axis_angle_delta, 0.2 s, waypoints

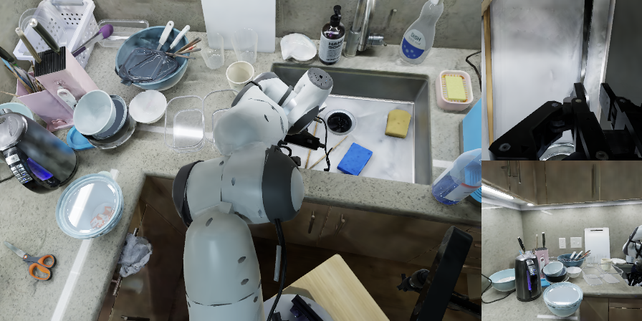R 527 -440 -65, 19 22 -96, 65 70 29, 22. Camera 50 -117 964, 42 -15 -89, -53 -84 -11

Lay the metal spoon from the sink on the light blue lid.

position: 0.2 0.1 0.2; rotation: -0.42 -0.88 0.23 0.2; gripper: 2.2
